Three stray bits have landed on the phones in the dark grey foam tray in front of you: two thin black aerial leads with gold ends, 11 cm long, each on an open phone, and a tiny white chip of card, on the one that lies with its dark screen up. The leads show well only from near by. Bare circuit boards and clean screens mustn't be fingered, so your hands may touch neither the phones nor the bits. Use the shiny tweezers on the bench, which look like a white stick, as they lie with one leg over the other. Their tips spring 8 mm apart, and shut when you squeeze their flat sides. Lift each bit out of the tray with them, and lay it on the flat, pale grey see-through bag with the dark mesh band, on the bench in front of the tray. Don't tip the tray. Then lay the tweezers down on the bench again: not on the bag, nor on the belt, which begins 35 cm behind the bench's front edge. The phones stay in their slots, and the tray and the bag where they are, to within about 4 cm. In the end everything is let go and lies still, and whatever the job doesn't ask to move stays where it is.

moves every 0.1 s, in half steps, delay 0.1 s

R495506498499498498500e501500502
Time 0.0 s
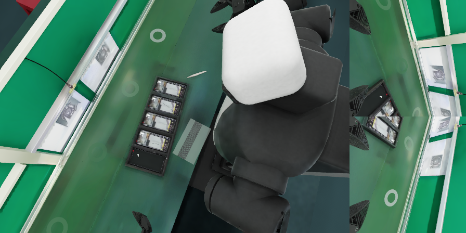C574 R537677413420560500498497600093e626659341 L454679207442560555570503571093e569659198

R483526490498496494500e502498510
R467552477497492488500e503498518
R458578461496488480500e502496525
R454596446496484476500e502494532
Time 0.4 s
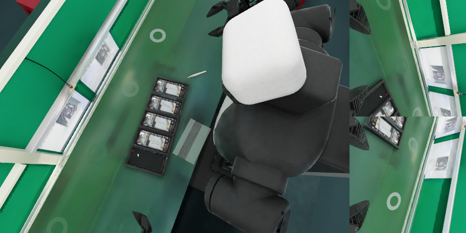C574 R532687410425566496493498600093e626659344 L454679207442560555570503571093e569659198

R457608431497480473500e504492535
R468616418500478468500e504492535
R480616411501476467500e504490535
R492610408503474471500e505490533
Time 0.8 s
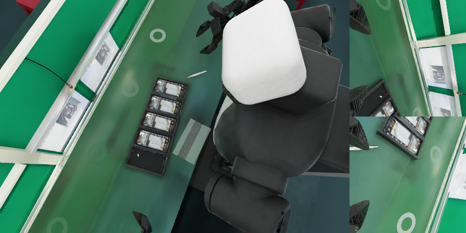C574 R525709396442581488480500598093e627657351 L454679207442560555570503571093e569659198

R511600416506476472500e506490526
R519582425505480476500e507490521
R519560440504484483500e504492516
R515538463502490488500e504494509
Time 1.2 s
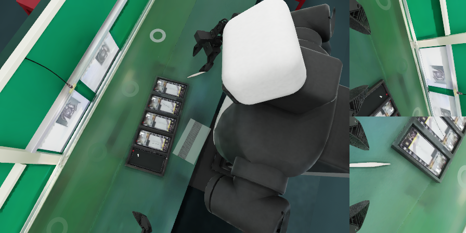C574 R527726382458590485466500594093e627656356 L454679207442560555570503571093e569659198

R508516484502496495500e502498504
R502504495
hold
hold
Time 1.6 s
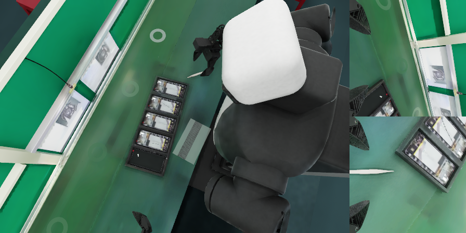C574 R528728381461591486465499594093e627655356 L454679207442560555570503571093e569659198

hold
hold
R496506495500500500460 L500500500500500500460
R490512491500498500460 L500500500500500500460
R489514489498498501460 L500500500500500500460
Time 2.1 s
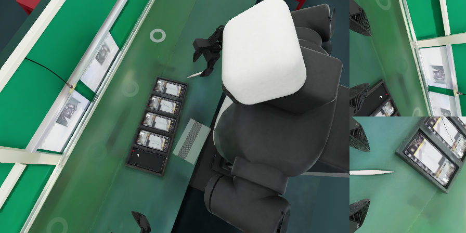C574 R528729380461591485464499593069e627655356 L454679207442560555570503571069e569659198

R490512491498498501460 L500500500500500500460e510484483
R491510493500498500471 L500500500500500500467e512480478
R491510493500498500481 L503504497499500498478
R491508495500500500492 L500500500500500500490
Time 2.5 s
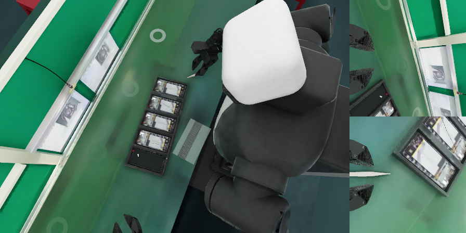C574 R526731378461591484463500593028e626656356 L454679208442560555570503571025e570657196

R492508497
R495504498 Le511480478
R497506497 Le512476476
R497508499 L503502497
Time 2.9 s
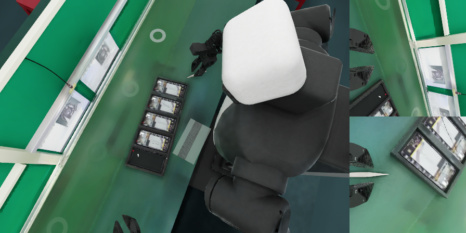C574 R525733377461591485463500593026e625657356 L454679207442560555570503571023e571656194

R499508498
R497508499
R497508497 Le509480481
R497508497500498500500 Le511478478
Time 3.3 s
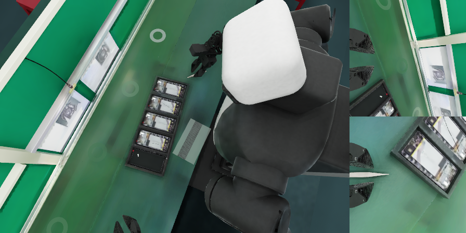C574 R525734377461591485463500593026e624658356 L454679208442560555570503571023e571654193

R497508497 L503502497
R497508499
R497508499
R497508499
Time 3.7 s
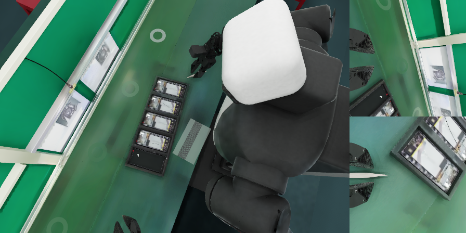C574 R525736377461591485462499593026e624658356 L454679207442560555570503571023e572652191

R497508499 Le508480482
R497506499 Le509478479
L502504499
hold
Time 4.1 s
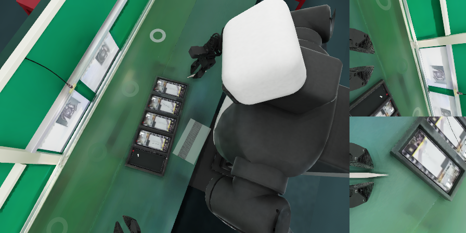C574 R525737377461591485462500593026e624658356 L454679207442560554570504571023e573650189

hold
hold
hold
R499500498498500501474
R499500498498500501474
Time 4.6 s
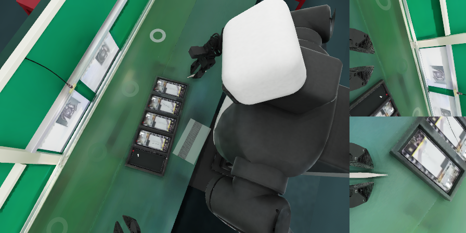C574 R524737376461591484462500593017e624658356 L454679207442560554570503571023e573650189

R501500502500500500483
R501500502500500500492
R501500502500500500492
R501500502500500500492
R500488500
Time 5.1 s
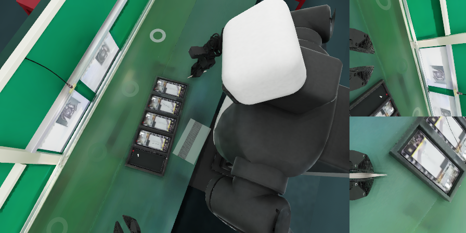C574 R524737377461591484462500593008e624658356 L454679208442560555570503571023e573650189

R500476500
R498468501
R501480502
R500480500
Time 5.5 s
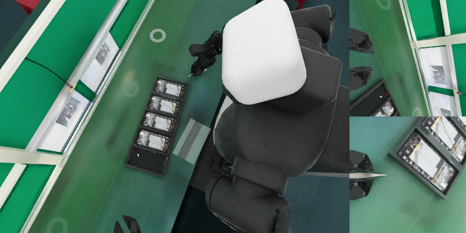C574 R524732376461591484462500593008e624658357 L454679208442560555570503571023e573650189

R502476499
R498478501
R501492502
hold
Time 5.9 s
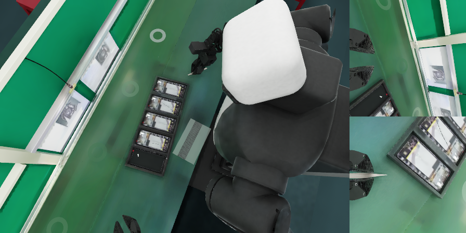C574 R524729377461591484462500593008e624657358 L454679208442560555570503571023e573650189

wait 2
R499500498e499500503
R493498494499500503492e501500502
R486498486498500505492e502500499
R480496478495500509492e501500497
R474496469494500511492e503498497
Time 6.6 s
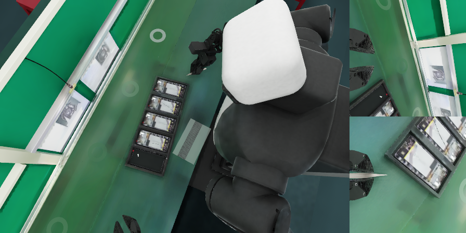C574 R521728374457589483462500593008e625657358 L454679208442560555570503571023e573650189

R469494467493502514492e505498496
R464490461489504515492e504498494
R461486458488506518492e506498493
R458480455489508520492e508498492
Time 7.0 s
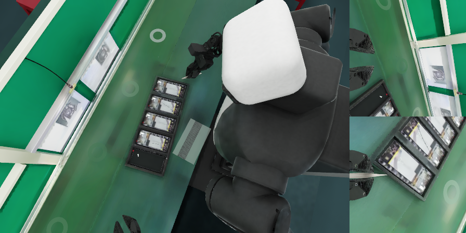C574 R514726368446582479465502594008e626656357 L454679208442560555570503571023e573650189

R457474453486510519492e507498491
R453468450482514520492e505498491
R451464455481518521492e507496491
R455460460480520519492e509496490
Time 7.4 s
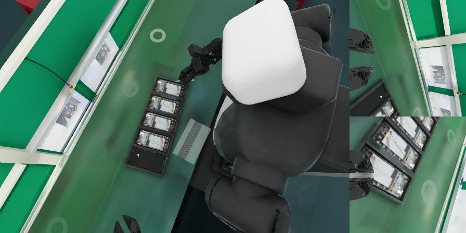C574 R503719358432570476475509596008e627656355 L454679208442560555570503571023e573650189

R458456466478524520492e509494490
R462454470475526519492e511494489
R469456478473530513492e511494489
R471456486472534511492e509496490
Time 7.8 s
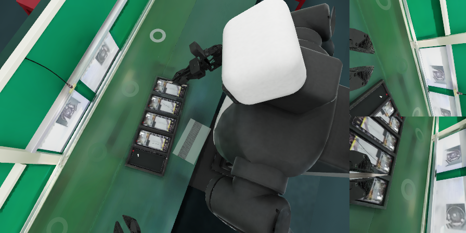C574 R494708354418554482496526597008e629654353 L454679208442560555570503571023e573650189

R477460492471534508492e509496490
R488470498468536502492e509494490
R493476505468538500492e511494489
R504488505465536495492e510494487
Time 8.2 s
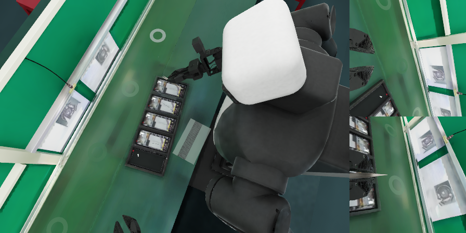C574 R491702355414550494522548585008e631653351 L454679208442560555570503571023e573650189

R512498504463536489492e508494488
R518504506464536487492e509494490
R525514498465534482492e509494490
R533522491464530480492e509494490
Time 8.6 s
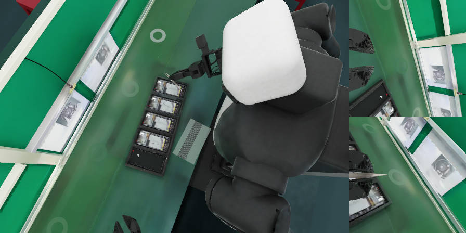C574 R495703356418558502546562564008e633652349 L454679208442560555570503571023e573650189

R539524484463526479492e509494490
R544530480464524476492e509494490
R545528473466522475492e507494491
R546528466465518473492e506494493
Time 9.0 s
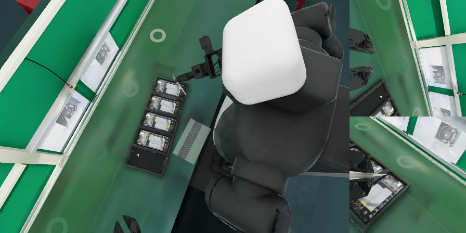C574 R504709353430572500567565536008e634651347 L454679208442560555570503571023e573650189

R546524459468514474492e506496493
R545520462471512477492e505496491
R543516456472508479492e505496491
R538512461477506481492e504496494
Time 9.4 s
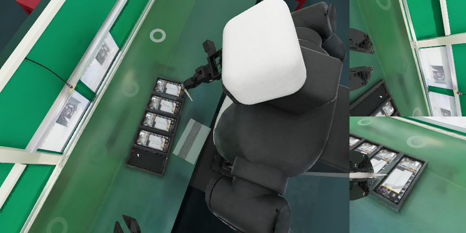C574 R514714345444582488580558515008e635650346 L454679208442560555570503571023e573650189

R532508467481504484492e503498497
R526506470484502487492e503498497
R519504479489502489492e501498497
R512502486493502494492e501500497
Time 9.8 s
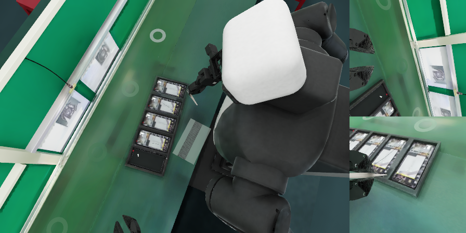C574 R519716340452585480586550507008e636650346 L454679208442560555570503571023e573650189

R502498490e501500497
R500498494
R500500496
R500500496
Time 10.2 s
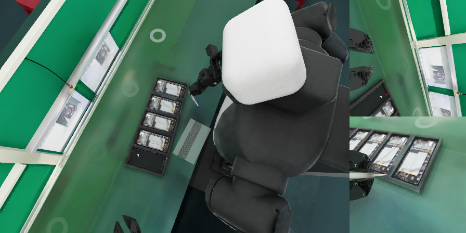C574 R520715339452585479587550506008e636649345 L453679208442560555570503571023e573650189

R500500496
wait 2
L499500503e500500500
L493502514504500500500e496504502
L484504530510498502500e493506503
L477506544514496503500e491510504
L475510560518498501500e485514506
L472512574522496500500e482518508
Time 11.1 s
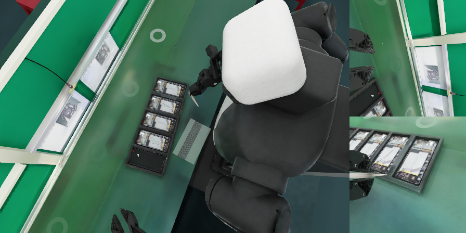C574 R520715339452585479587550506008e636649345 L449681218439553559568496573023e571652190

L469512587525496498500e480520508
L471514598527496497500e476522510
L475516608528494495500e477522512
L482520618530496490500e473524513
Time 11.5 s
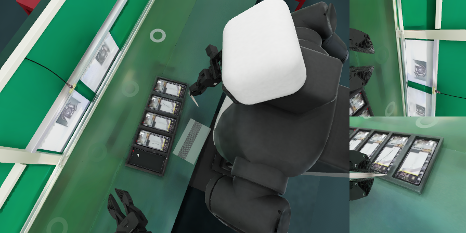C574 R520715339452585479587550506008e636649345 L443684238437542565564480574023e566656192

L489520626531496485500e469524515
L499522633529496481500e470524517
L512526638526498479500e470524517
L526528641522502476500e468522517
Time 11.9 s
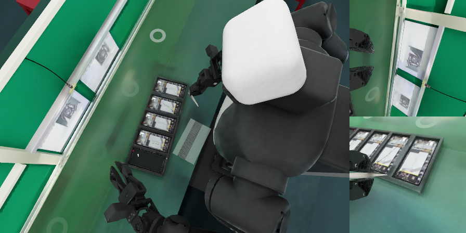C574 R520715339452585479587550506008e636649345 L442688261439537570557459571023e562660194

L542528645520504470500e468522517
L557530643517506467500e468520517
L573530641512510467500e469520519
L590530634508512466500e471518519
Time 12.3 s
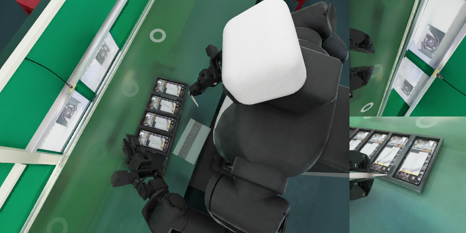C574 R520715339452585479587550506008e636649345 L455695292452543576545437564023e555664198

L602526627504516468500e471516519
L614524613500520468500e471516519
L621522599496522469500e471514519
L626518584493522473500e474512515
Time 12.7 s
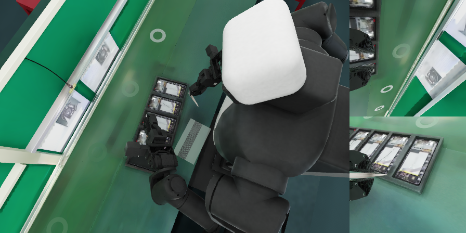C574 R520715339452585479587550506008e636649345 L476700312470552580537429560023e550667201

L629516570491524473500e476510514
L624512555491526478500e476510514
L616512539489526483500e479508513
L607510527489524483500e481506512
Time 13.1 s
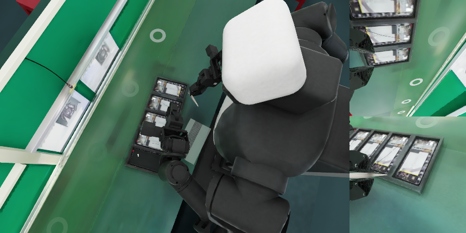C574 R520715339452585479587550506008e636649345 L501704323493561579534427560023e546669204

L595506519490522487500e484506509
L578506511490518491500e488504507
L565504506492516492500e490502506
L546502502496512495500e493502503
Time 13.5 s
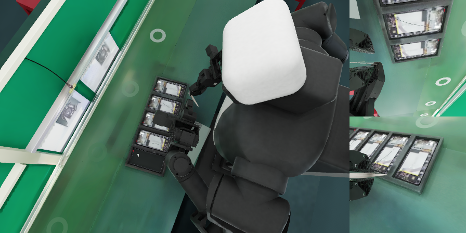C574 R520715339452585479587550506008e636649345 L518705325509567574536428560023e544669205

L524502501497506499500e494502502
L509498501e496500502
hold
L496496502
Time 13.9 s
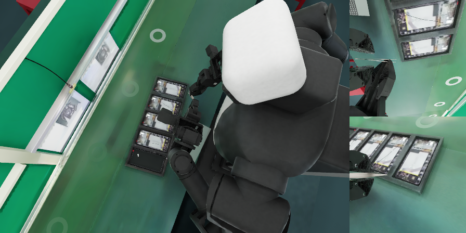C574 R520715339452585479587550506008e636649345 L522706325512568573536429560023e543670206

L496496502
L498498501
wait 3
L500504506
L503510512
L503512514
L503512512
